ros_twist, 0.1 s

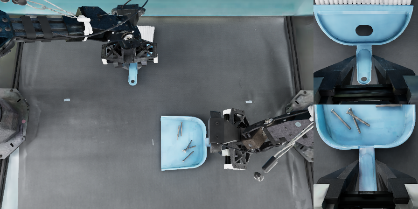R -47 -167 30, 2 45 -89, 100 -3 0, 23. L 179 74 38, 0 -1 -100, 3 -100 1, 24. Camera -171 -11 815, 28 1 -96, 1 -100 -1

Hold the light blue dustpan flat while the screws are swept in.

right_twist: {linear: {x: -0.004, y: -0.001, z: -0.018}, angular: {x: -0.03, y: 0.02, z: 0.01}}
right_gripper: {position: 0.000}
left_twist: {linear: {x: 0.002, y: 0.002, z: -0.063}, angular: {x: 0.08, y: -0.07, z: 0.01}}
left_gripper: {position: 0.000}
